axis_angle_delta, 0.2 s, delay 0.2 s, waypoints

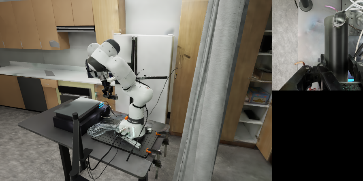R 362 -191 195, -26 0 -97, -1 100 0, 40. Camera -425 909 763, 40 -85 -35, -90 -43 0

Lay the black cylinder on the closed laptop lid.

position: 6.4 5.2 3.0; rotation: -0.10 0.66 -0.74 1.6; gripper: 0.0
